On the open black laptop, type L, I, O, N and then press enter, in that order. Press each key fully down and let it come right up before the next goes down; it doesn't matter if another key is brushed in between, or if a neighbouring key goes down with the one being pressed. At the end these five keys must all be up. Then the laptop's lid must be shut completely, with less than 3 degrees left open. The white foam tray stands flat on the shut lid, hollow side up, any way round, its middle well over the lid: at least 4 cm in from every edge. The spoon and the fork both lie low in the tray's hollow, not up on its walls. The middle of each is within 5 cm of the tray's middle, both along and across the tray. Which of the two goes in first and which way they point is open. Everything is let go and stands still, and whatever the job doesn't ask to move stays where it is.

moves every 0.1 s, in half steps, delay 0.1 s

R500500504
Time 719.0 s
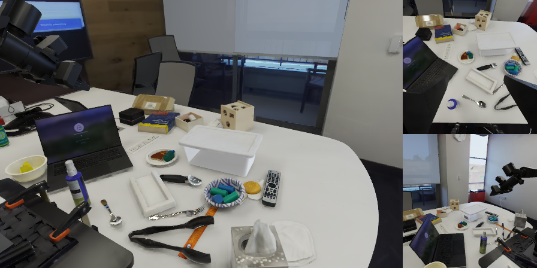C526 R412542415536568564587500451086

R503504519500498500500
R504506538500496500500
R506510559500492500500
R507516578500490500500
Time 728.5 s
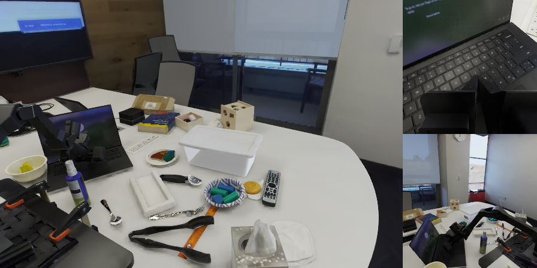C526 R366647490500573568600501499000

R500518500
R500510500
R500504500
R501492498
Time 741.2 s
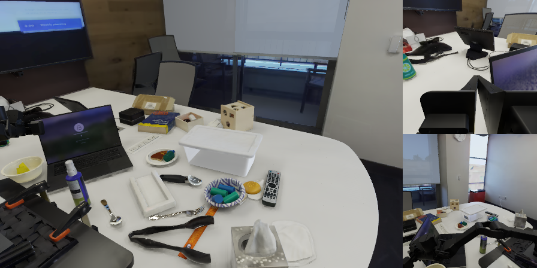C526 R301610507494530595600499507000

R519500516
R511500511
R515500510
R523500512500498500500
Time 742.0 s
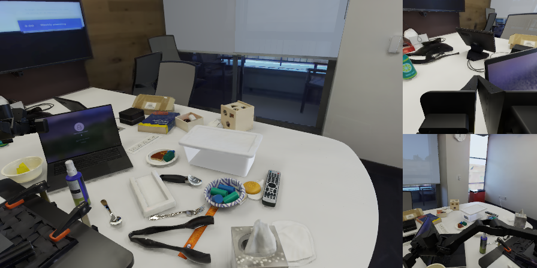C526 R304607506490530595599500510000

R527490481
R527492481
R528490479
R530492480
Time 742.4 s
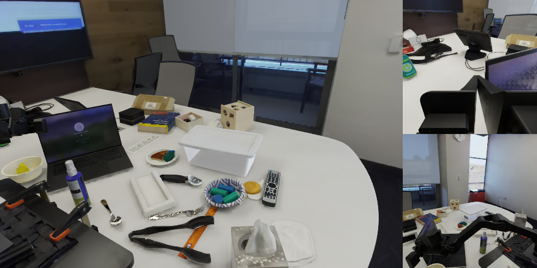C526 R306606502491530595600500510000

R532490481
R512492487
R496490494
R487488499
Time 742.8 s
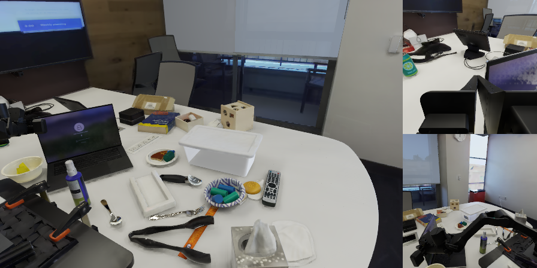C526 R307604499493531595600499508000

R489490500
R487486501497500497500
R480484501492498493500
R478480502491498490500
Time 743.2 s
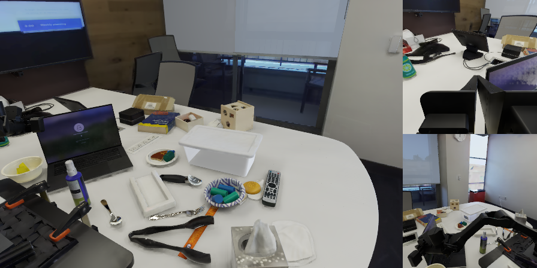C526 R305602499494533594600497507000

R477478504490496487500
R484476508487496484500
R487474510486496481500
R491484505490496487500
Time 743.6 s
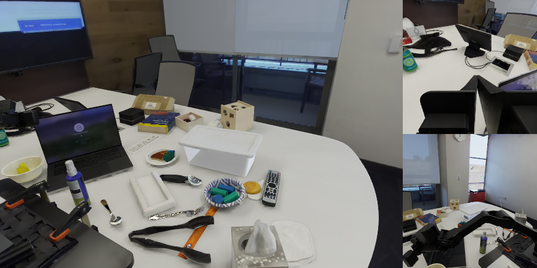C526 R301597500495542591598487511000

R500484511494496489500
R508482516495496487500
R508482516496496490500
R514490514498498495500
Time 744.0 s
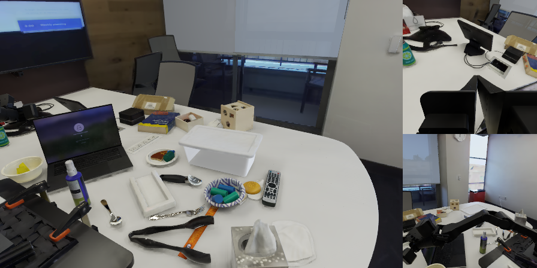C526 R302594503496545589597480515000

R521498513
R526498515
R520498510
R519498512
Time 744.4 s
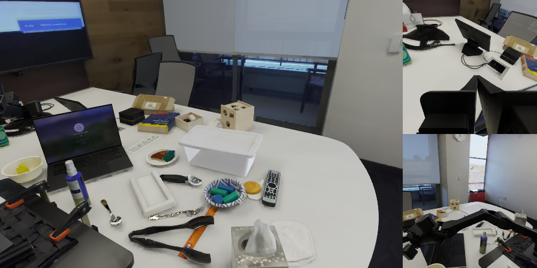C526 R306594505496546589597480515000

R523502514
R524498514
R520510504497500497500
R510520491495500496500
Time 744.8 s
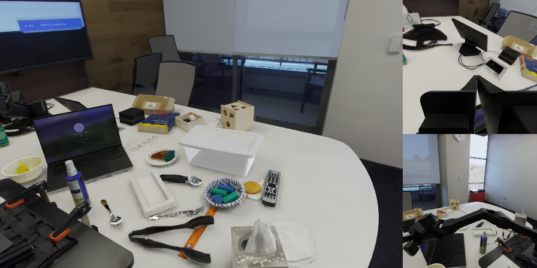C526 R311595507496547588597480515000

R505524487494500498500
R509516482489500495500
R514512476482500491500
R516510472479498489500
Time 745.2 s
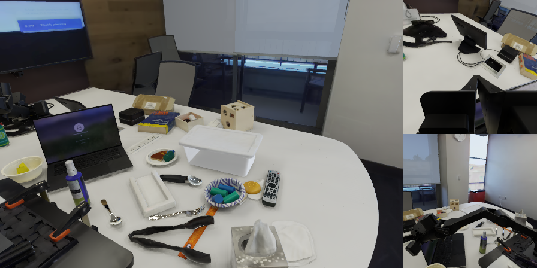C526 R312595504497551586596478516000

R516512472480498490500
R517514470480498490500
R517516470480500490500
R517516470480500490500
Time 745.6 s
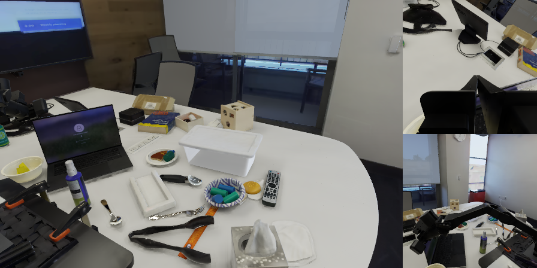C526 R315595498500562579594474520000

R516516472481500492500
R516518472481498492500
R518522471481498492500
R518522471482498491500
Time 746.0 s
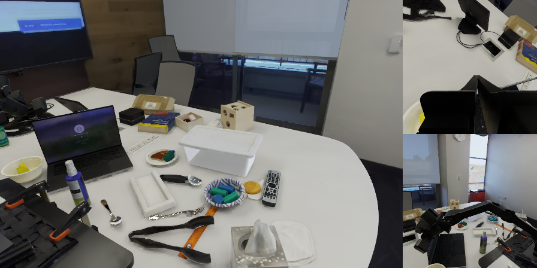C526 R317595494501568573593473524000

R517524468482500491500
R519524469481500492500
R519526469481500492500
R518526471481500492500
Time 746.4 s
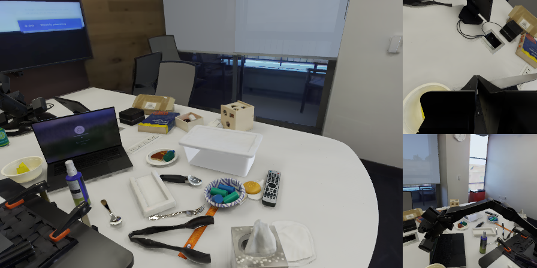C526 R320596489505576565592471527000

R519528469482498491500
R515526480485500494500
R514528477484500496500
R517528474484498496500
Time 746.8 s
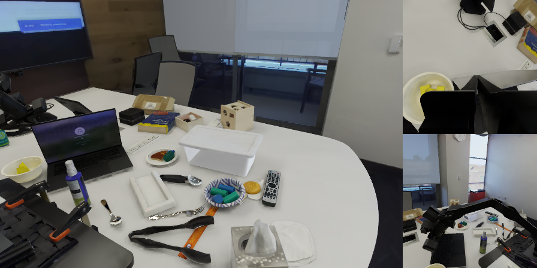C526 R322597485506580560591470530000

R519532469483498495500
R518534471483498495500
R515528478487500495500
R515530480486498497500
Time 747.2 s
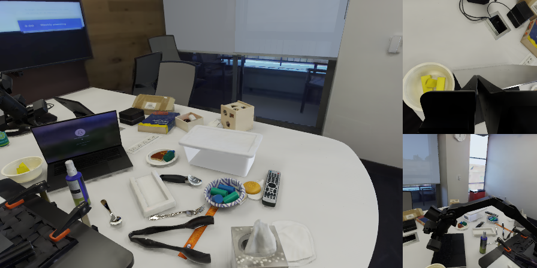C526 R325599481507584554590471533000

R515530480486498497500
R514526482486498497500
R511522483487500499500
R510518485489500500500
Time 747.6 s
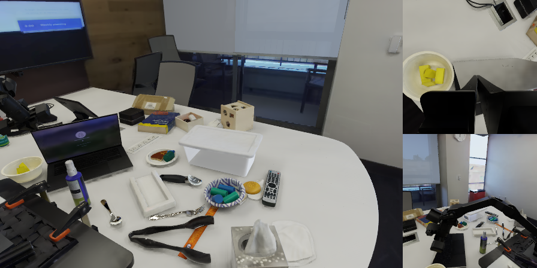C526 R327602478508588547589472537000

R512518487492500499500
R511516489492498499500
R509514489492498499500
R508512490494500500500
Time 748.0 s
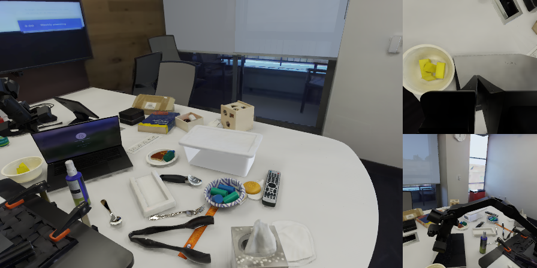C526 R328604475507590542588474539000

R507512492494500498500
R507510492494500498500
R509510493494500500500
R509510493494500500500
